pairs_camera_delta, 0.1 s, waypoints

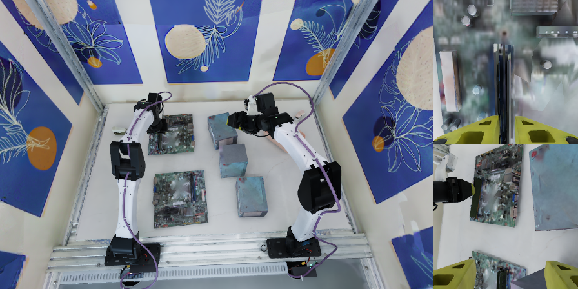R 67 -81 963, -67 0 74, 72 23 65, 46. L -278 -60 1156, -4 31 95, 99 -8 6, 8. Camera 1002, 1 -53 -85

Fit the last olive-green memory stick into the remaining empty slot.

R: position x=+0 y=+0 z=+0 rotation rx=+0.0 ry=-0.6 rz=-0.1 grip=-1 | L: position x=+2 y=+4 z=+3 rotation rx=-0.5 ry=+0.1 rz=-0.1 grip=-1
